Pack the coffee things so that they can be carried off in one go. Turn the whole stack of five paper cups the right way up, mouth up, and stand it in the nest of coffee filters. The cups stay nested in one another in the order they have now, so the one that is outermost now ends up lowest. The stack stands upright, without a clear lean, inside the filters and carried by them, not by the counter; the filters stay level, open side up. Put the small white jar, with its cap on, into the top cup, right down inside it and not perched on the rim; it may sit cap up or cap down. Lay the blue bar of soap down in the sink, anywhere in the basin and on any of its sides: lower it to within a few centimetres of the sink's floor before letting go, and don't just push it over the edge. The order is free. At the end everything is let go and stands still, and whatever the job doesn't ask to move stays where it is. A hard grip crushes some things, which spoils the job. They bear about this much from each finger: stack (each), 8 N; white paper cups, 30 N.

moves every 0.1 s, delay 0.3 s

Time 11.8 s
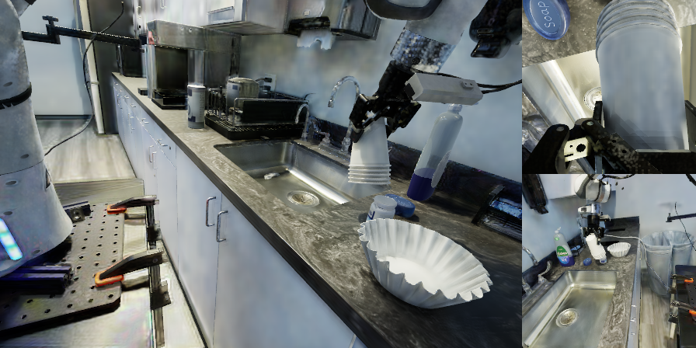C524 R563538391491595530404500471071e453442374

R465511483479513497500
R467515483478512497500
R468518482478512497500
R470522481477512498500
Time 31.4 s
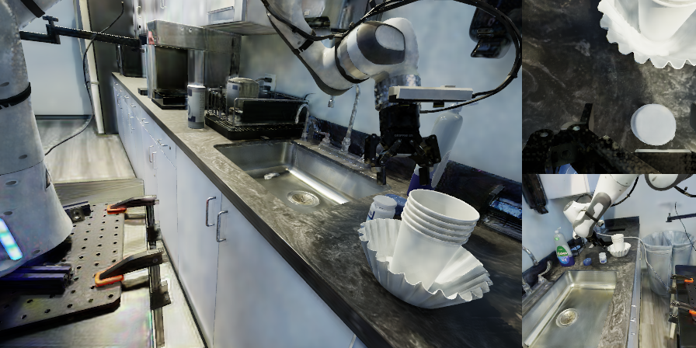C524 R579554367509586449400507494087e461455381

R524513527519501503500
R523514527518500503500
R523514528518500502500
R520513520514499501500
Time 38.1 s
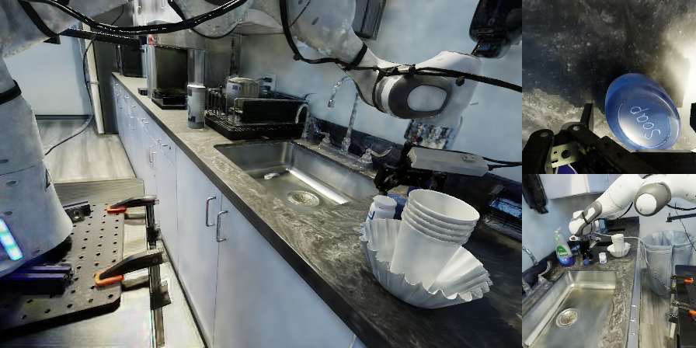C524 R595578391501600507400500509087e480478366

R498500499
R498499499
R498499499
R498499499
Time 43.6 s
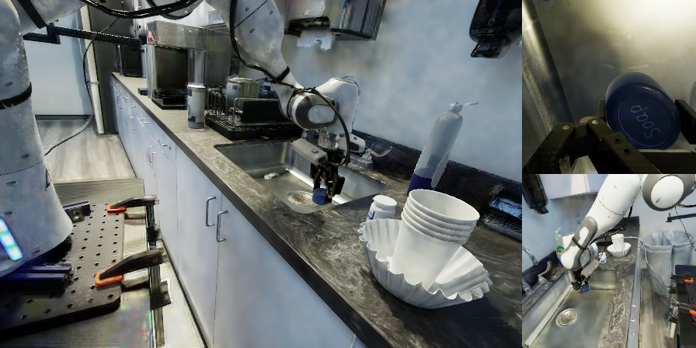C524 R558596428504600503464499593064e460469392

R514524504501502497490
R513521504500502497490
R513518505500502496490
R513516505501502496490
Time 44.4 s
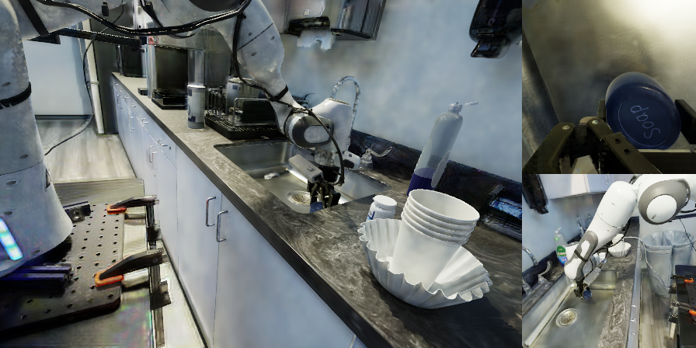C524 R558609428504600502464500593064e463478394

R511513503501502497490
R511511503501502497490
R511508503500502497490
R511507503500502497490
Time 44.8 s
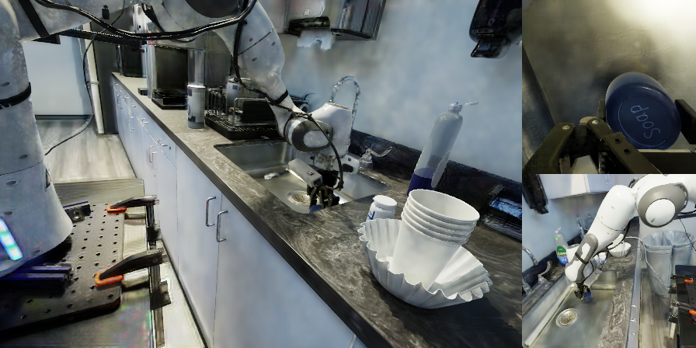C524 R558612428504600502464499593064e464480394

R511506503500502497490
R511506503500502497490
R510505502500502497490
R509505501500502497490
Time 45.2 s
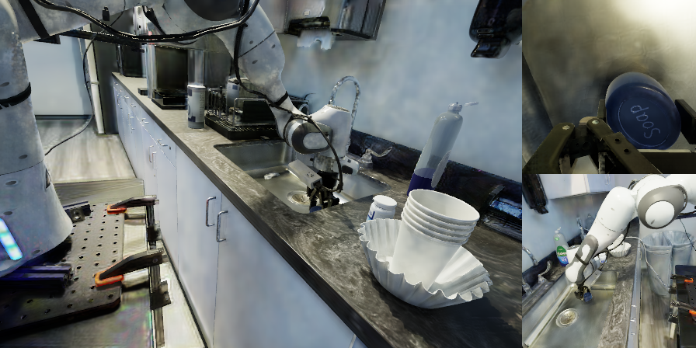C524 R558613429504600502464499593064e465481394

R507504500
R504502500
R502500500
hold
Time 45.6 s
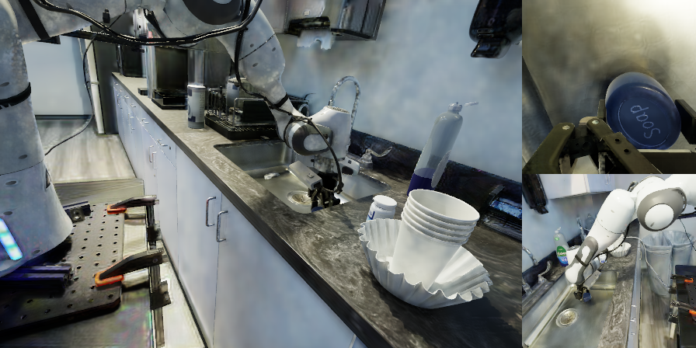C524 R560614429506600503465500594064e465482394

hold
hold
hold
hold
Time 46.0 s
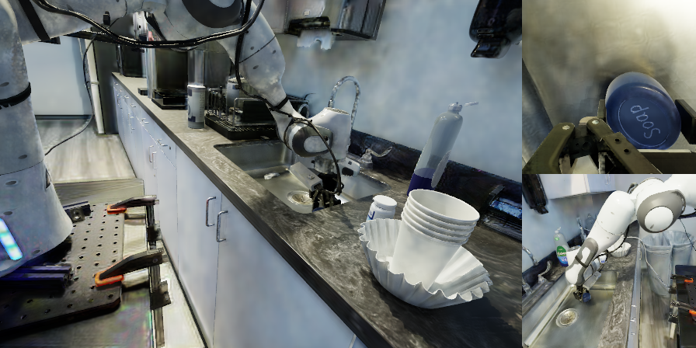C524 R561615430507600503466500594064e465483394

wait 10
R499499499500500501523
R499499499500500501523
R499499499500500501523
R499499500500500501516
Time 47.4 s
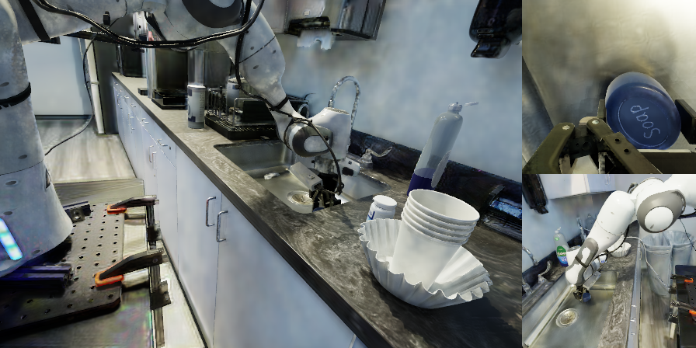C524 R561614429507600502466500594064e465483394

R498500500500500501507
hold
R498500500
R498500500
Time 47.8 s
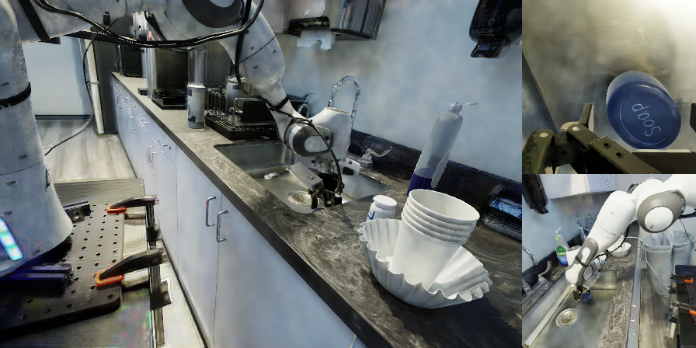C524 R561614429507600502466500594087e465483394

R498500500
hold
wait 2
R500496500
R500492500
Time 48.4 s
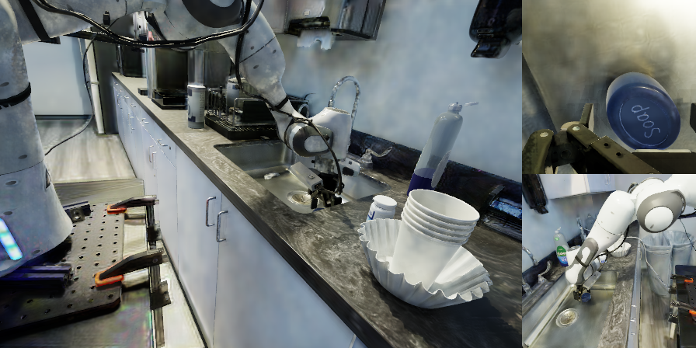C524 R561614429506600502466500594087e465483394

R499480500
R499469500
R497452499
R496440497
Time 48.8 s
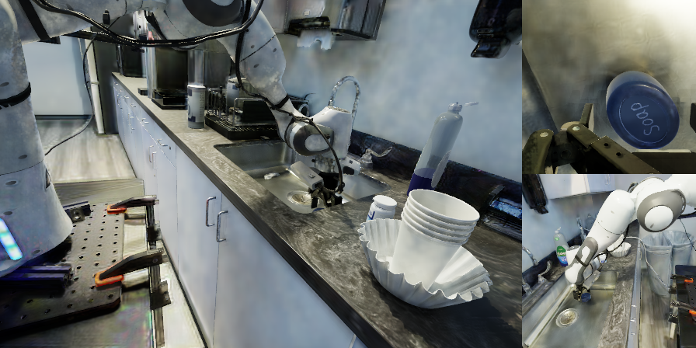C524 R561613429506600502466500594087e465482393

R493430496
R490425496
R488425494
R487426493
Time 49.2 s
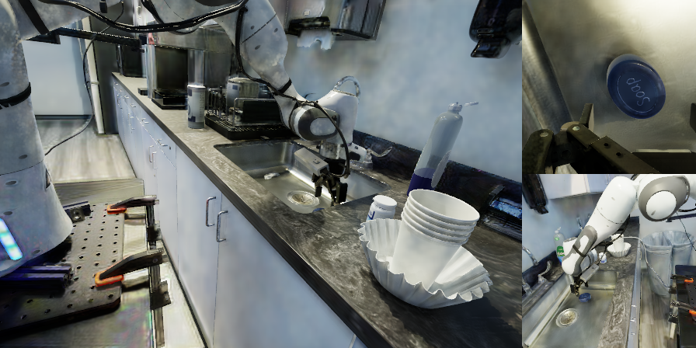C524 R562603430506600503466499594087e464476392

R490434484500498500500
R493442476499497500500
R497458465499494501500
R501471459499492501500
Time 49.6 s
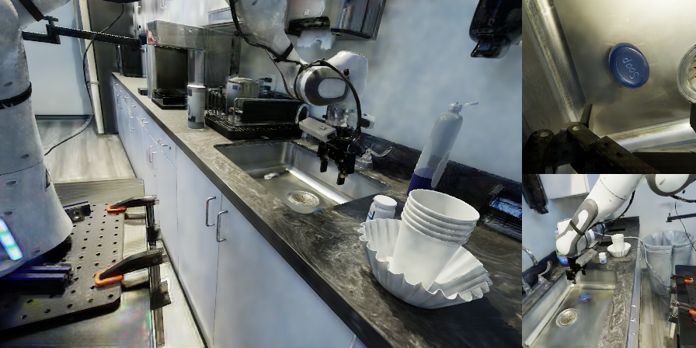C524 R562577428506600503465500594087e458459388

R504481459500490501500
R507486458500490501480
R508487458500489501480
R509487458500488501483
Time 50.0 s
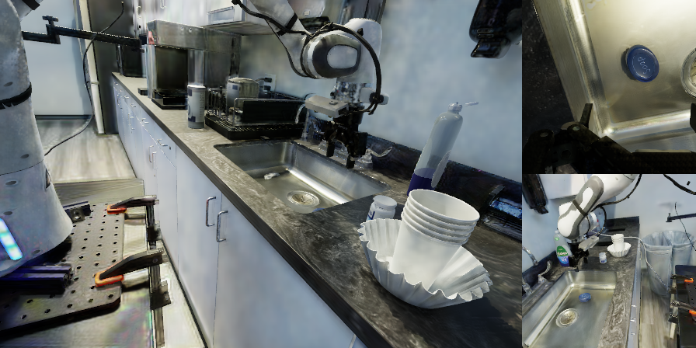C524 R562564420506600502464500593087e455450383

R506490471500490501493
R507489471500490501500
R508489470500490501500
R510488465500489501500
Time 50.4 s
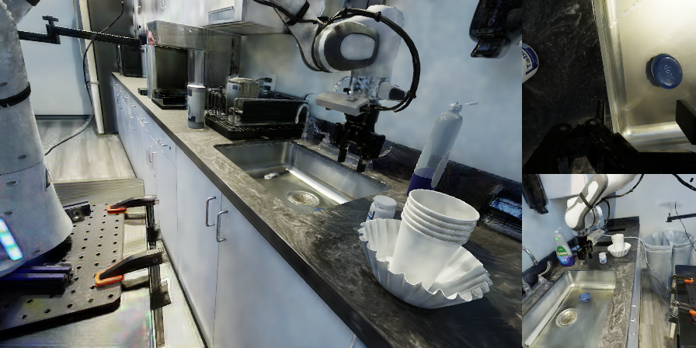C524 R565560406504600501457501590067e456446377

R508490473500491500500
R509489471501490500500
R510488469500489500500
R511488467500489500500
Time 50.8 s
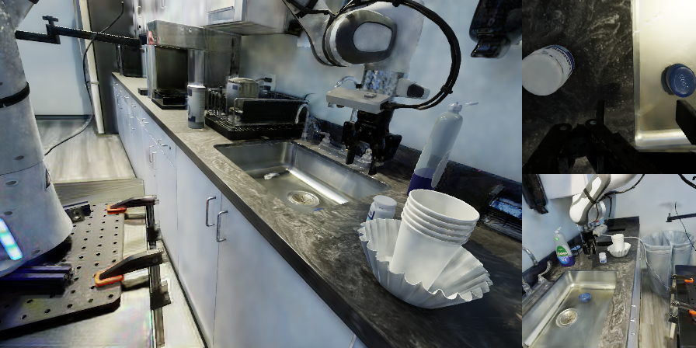C524 R567556394502600500450500587067e457444372

R510490473500491500500
R510490477501491500500
R510492482501492500500
R510492485500492500500
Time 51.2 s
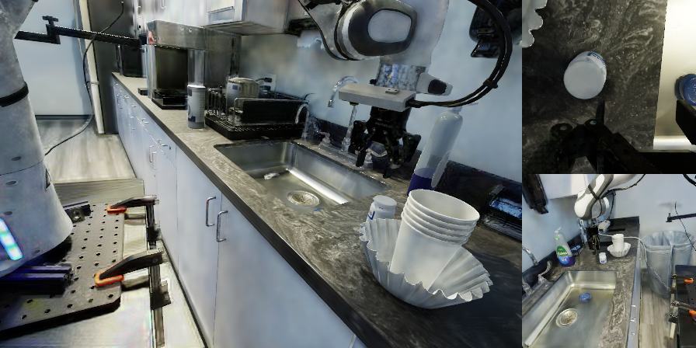C524 R569553383501600500445500583067e458443368

R510493488500493500500
R510494491500493499500
R510495493500493499500
R509496496500494499500
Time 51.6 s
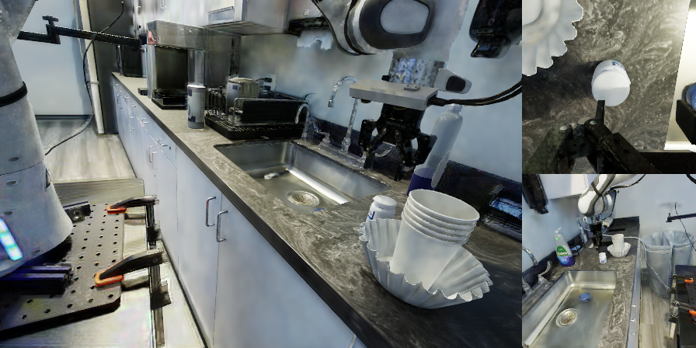C524 R570551376499600500441500581067e458442365

R509496497501495499500
R509496497501495499500
R510495495501495499500
R509495496501495499500
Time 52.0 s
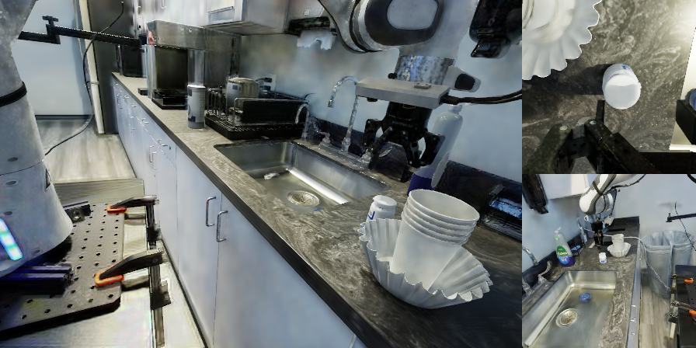C524 R571550373499600500439500579067e459442364

R509496498500495499500
R508497501500495499500
R508498503500496499500
R508498504501496499500
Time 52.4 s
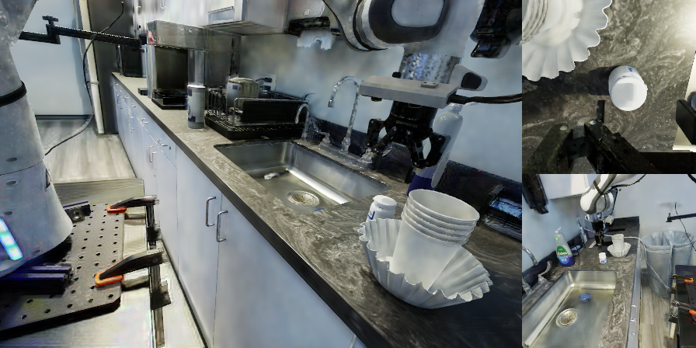C524 R571549370499600500438500579067e459442363

R508498504501496499500
R507499504501497499500
R506501503
R504503502
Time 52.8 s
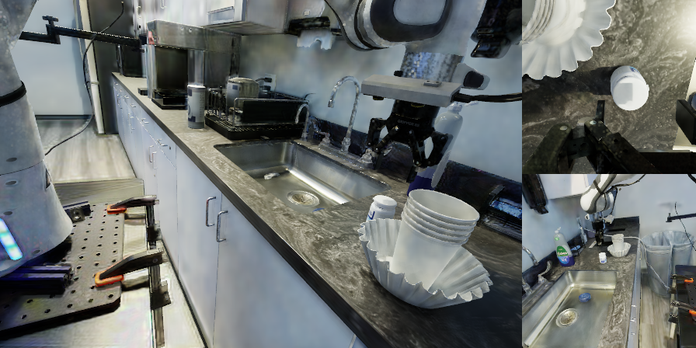C524 R572549370499600500437500578067e459442363

R503504502
R502504502
R502503501
hold
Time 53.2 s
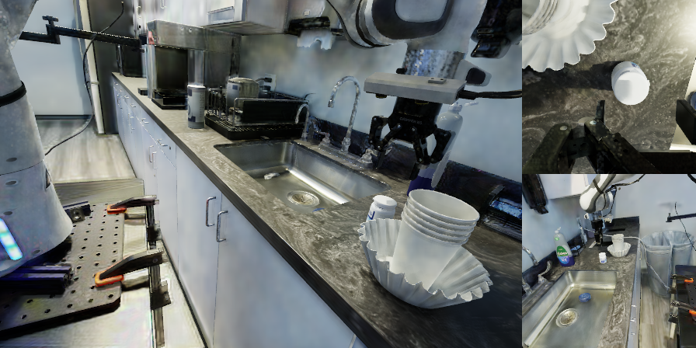C524 R573548370500600500435500576067e459442363

hold
hold
hold
hold
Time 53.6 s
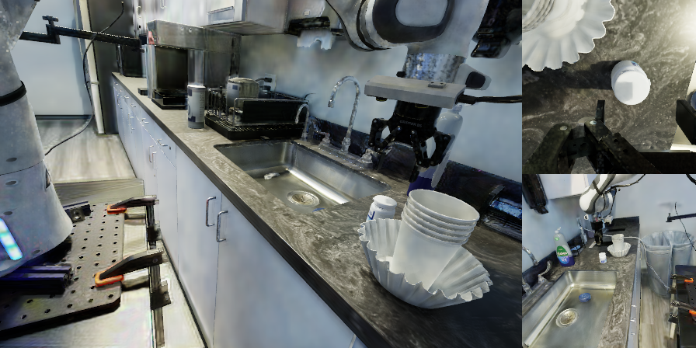C524 R573549371500600500435500576067e460443363

hold
R499502500
R499505500
R499514500
R500522500
R500527500
R501528500
R502525500
R502519500
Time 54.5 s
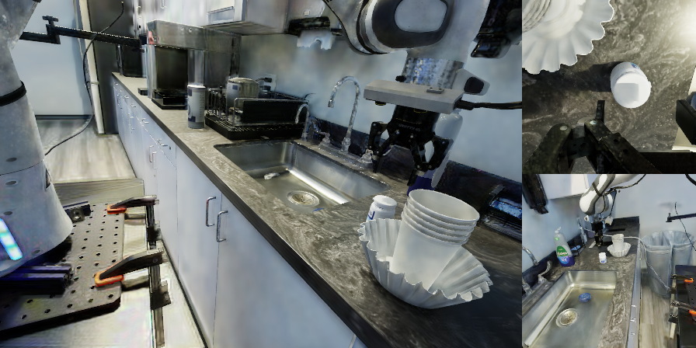C524 R573552371499600500436499576067e461444364

R501515500
R501512500
R501511501
R501512501
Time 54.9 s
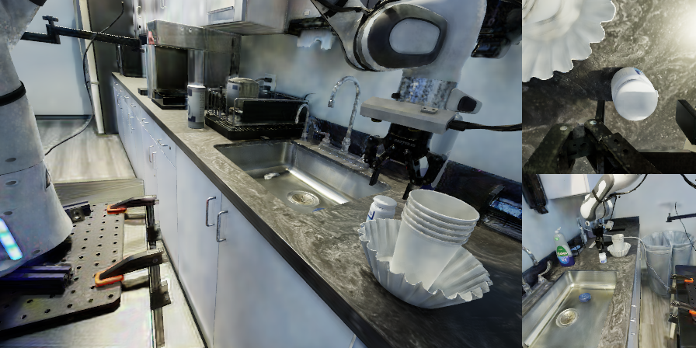C524 R573559371498600500436499576067e463447365

R500510501
R500509500
R500508500
R500506500
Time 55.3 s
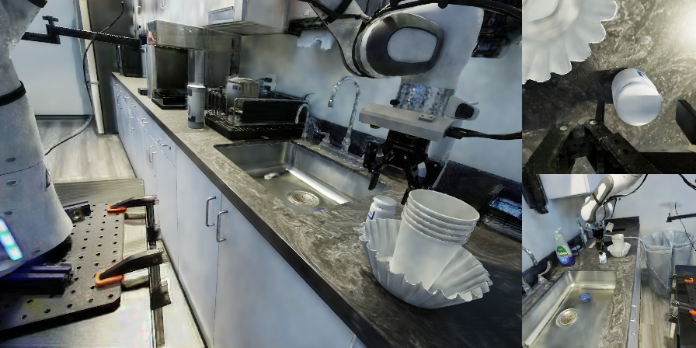C524 R573561371498600500436499576067e464448365

R500505500
R500504501
R500503501
R499502501
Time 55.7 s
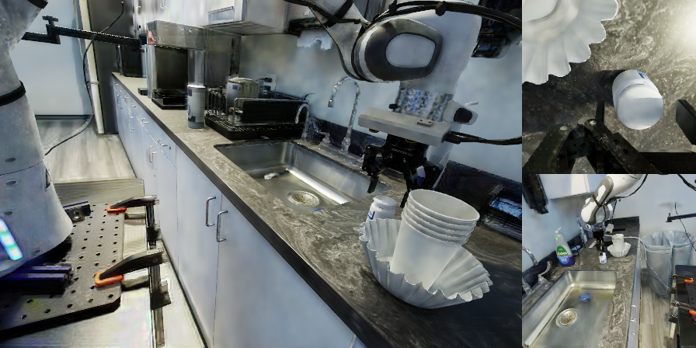C524 R573563371498600500436499576067e465449365

hold
hold
R498498500
R498497500
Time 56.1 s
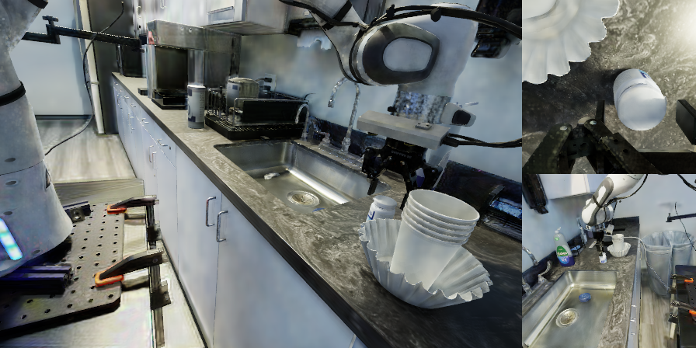C524 R574564371500600500435500576067e465449365

R498497500
R498497500
R499498500
hold
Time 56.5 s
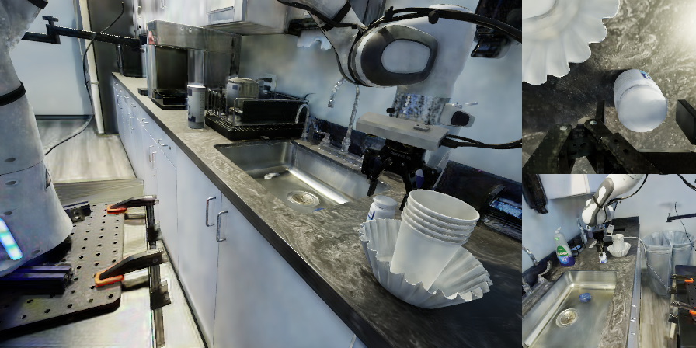C524 R574565371500600500435500576067e465449365

hold
hold
hold
R500500500499500501477
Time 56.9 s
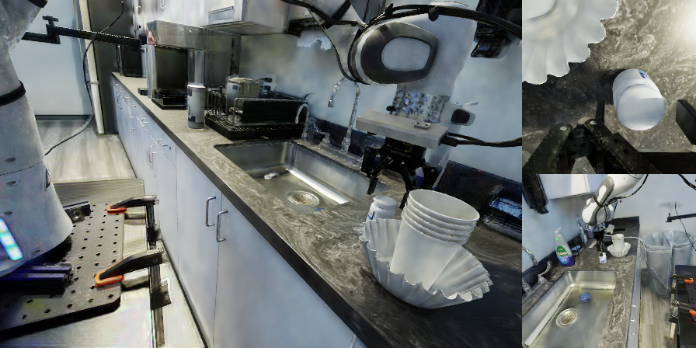C524 R573564371500600501436500576067e464448365

R500500500499500501477
R500500500499500501481
R500500500499500501491
hold
hold
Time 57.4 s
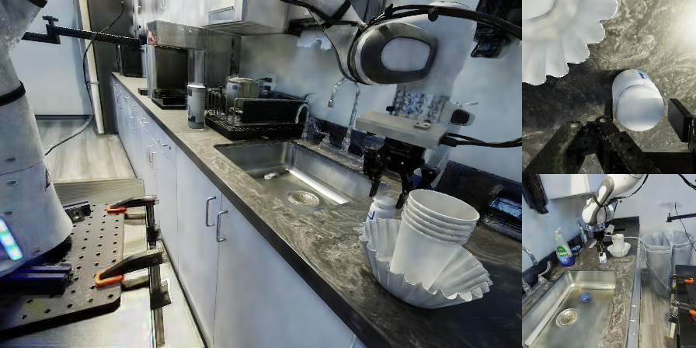C524 R573564371500600501435500576051e464448365

hold
hold
hold
hold
R502500499
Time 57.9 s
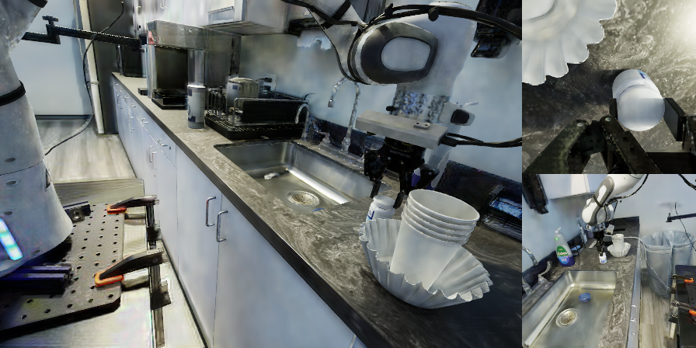C524 R573564371500600501435499576047e464448365

R503496499
R502492499
R502479496
R501466493
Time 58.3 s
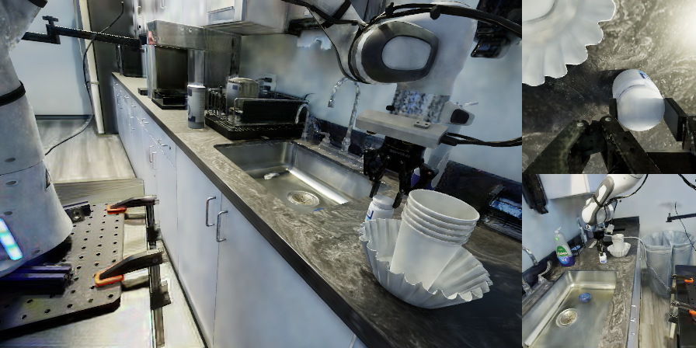C524 R573564371499600500435499576047e464448365

R499449485
R496436479
R494428472
R492426468
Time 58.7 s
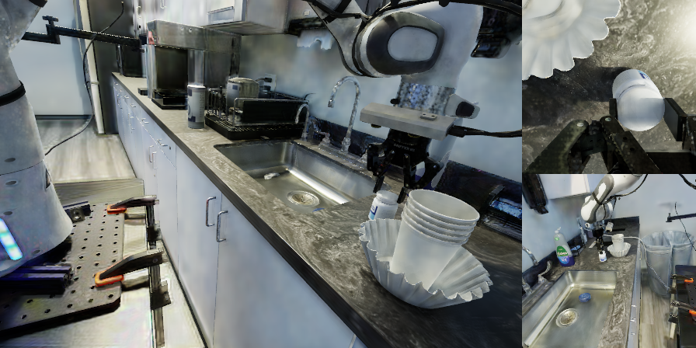C524 R574561371499600500434500575047e464448365

R491430463
R491434459
R491444453
R492453449
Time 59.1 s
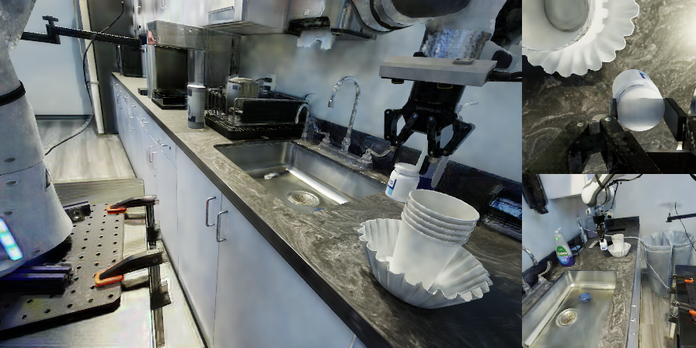C524 R574539362499600499435501576047e459440360

R493470452
R494485459
R495495468
R495500477
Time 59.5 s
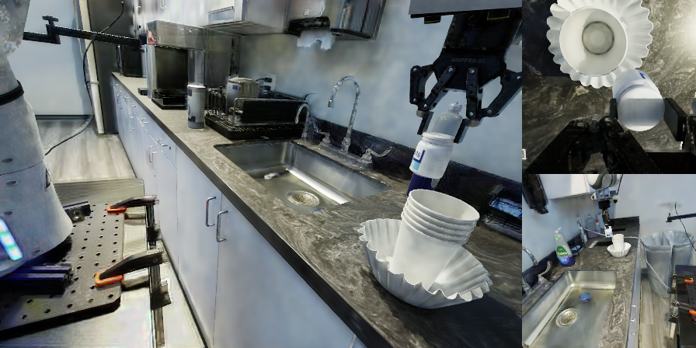C524 R572521347499600499437500577047e454435353

R496503483
R496506486
R496507488
R496508490
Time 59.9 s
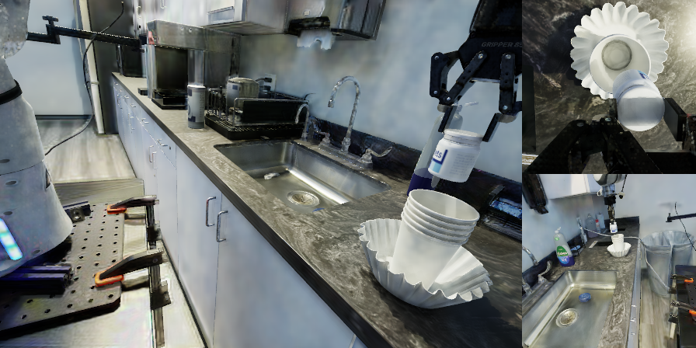C524 R572519337499600499437500578047e454434350

R497508490
R498508491
R499509492501498498500
R500510494501498498500
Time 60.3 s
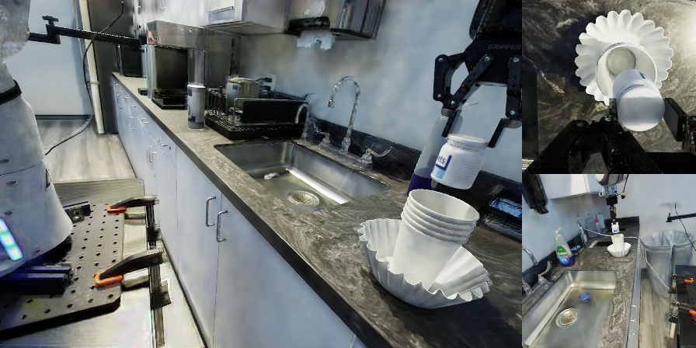C524 R571520334498600499437500577047e454434349

R501509496501498497500
R503507497501498497500
R503505498501498497500
R503504499501498497500
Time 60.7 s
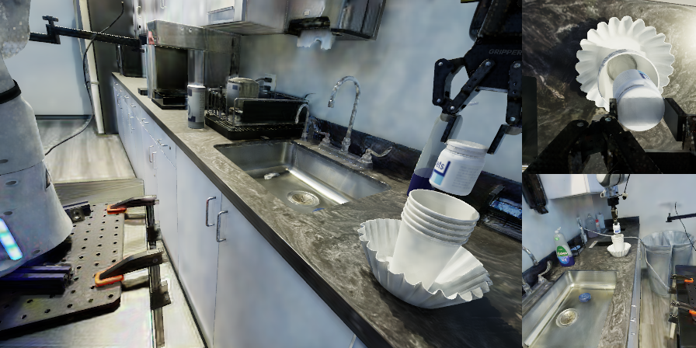C524 R570521332497600499437499577047e454434348

R503504499501498497500
R503504499501499497500
R502503499
hold
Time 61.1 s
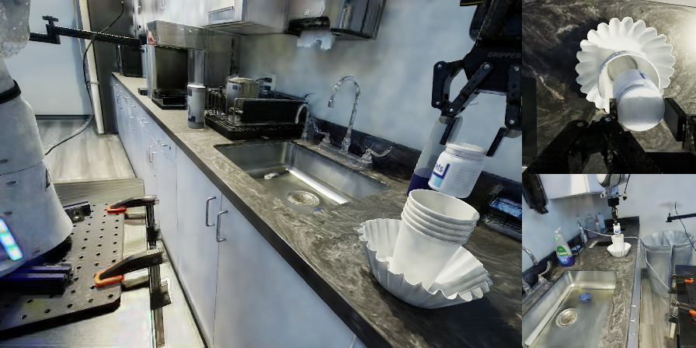C524 R570522331497600499436499577047e454434348

hold
R499498503
R499498503
R499498503
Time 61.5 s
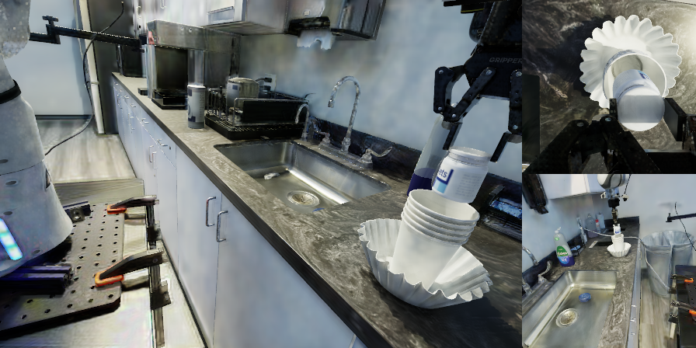C524 R571523330499600499435500576047e454434348

R499498502
R499499501
hold
hold
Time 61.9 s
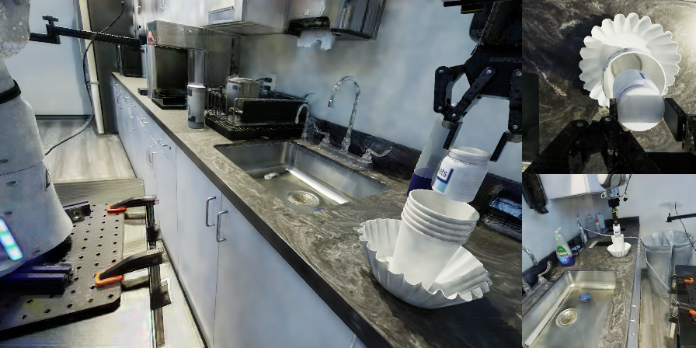C524 R571523331500600500436500576047e454434348

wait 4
R500502500
R500505501
R500513502
R501521502
R501531502
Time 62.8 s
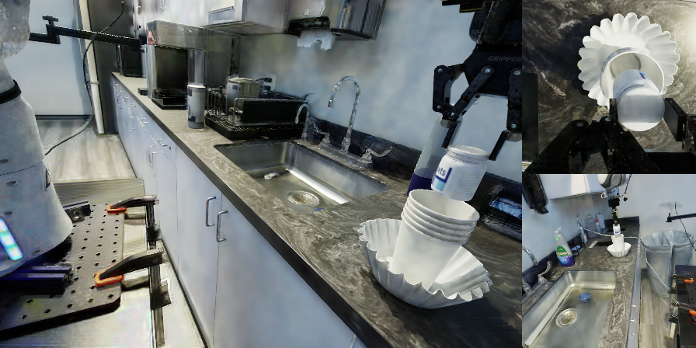C524 R570523331500600500436500576047e453433348

R502537502
R503532501
R504530501
R505527501
